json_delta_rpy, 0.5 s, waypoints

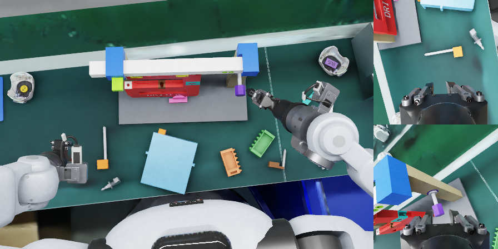R 358 -197 216, 53 32 -79, -33 -78 -54, 32. L 274 282 155, 30 -2 -95, -94 16 -30, 27. Camera 120 -3 1273, 17 -2 -99, -11 -99 0

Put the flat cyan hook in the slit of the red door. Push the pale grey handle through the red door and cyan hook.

{"right": {"position": {"x": -0.1, "y": 0.3, "z": 0.1}, "rotation": {"roll": 0.1, "pitch": 0.0, "yaw": 0.1}, "grip": 0.37}, "left": {"position": {"x": -11.5, "y": -27.2, "z": -36.0}, "rotation": {"roll": 6.5, "pitch": 9.4, "yaw": 12.3}, "grip": 0.29}}
